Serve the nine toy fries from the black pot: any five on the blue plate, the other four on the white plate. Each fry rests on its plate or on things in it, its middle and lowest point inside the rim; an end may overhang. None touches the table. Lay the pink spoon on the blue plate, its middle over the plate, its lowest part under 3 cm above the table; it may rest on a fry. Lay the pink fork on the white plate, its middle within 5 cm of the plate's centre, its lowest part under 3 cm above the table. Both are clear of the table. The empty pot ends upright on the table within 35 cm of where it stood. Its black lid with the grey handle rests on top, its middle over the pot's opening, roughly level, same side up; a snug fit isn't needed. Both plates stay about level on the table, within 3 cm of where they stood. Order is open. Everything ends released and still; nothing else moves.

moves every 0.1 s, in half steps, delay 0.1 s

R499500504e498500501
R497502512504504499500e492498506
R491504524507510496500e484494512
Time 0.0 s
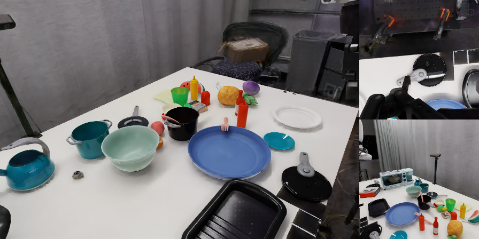C532 R586554351517597483430500429088e666459290

R486506542514518494500e475490522
R479508561522524489500e462486531
R470508577526528489500e449484542
R462510591529532487500e438482551
R453514601533536486500e427482561
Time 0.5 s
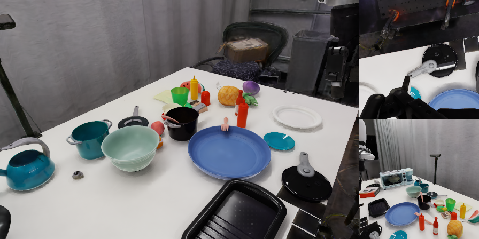C532 R584556358518598491422509438088e662457293

R444518609537540487500e419484567
R437522613538542490500e413488573
R428526615540542492500e408492576
R421530617541542495500e405498579
R415534617542542499500e403504581
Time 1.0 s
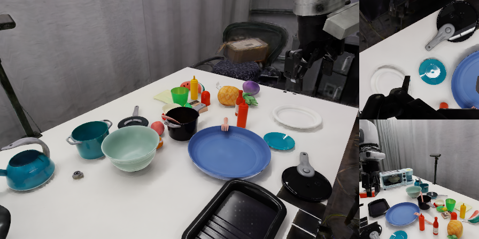C532 R576559375523597507411524460088e652455302

R409540616543542504500e400510582
R405544610542540507500e400516582
R402550605539538511500e403522581
R400554599538536513500e405528579
R399556592535534516500e408534576
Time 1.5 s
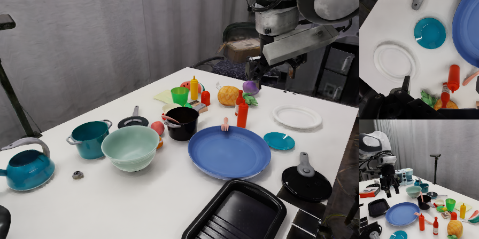C532 R560568397524593528404526494088e635457316

R402560585533532517500e413538573
R404560575528528520500e418540569
R411560566525526522500e426542564
R417558558521522521500e434542558
R424554549519520520500e442540552
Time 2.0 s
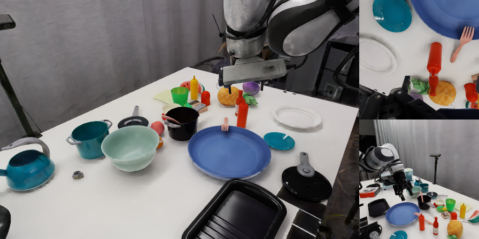C532 R545579409519589541402514516088e621462328

R432548541515516519500e450538544
R442540536512514516500e458534538
R454532531509510513500e469528531
R466520524508506508500e477520523
R476510518505504505500e486514515
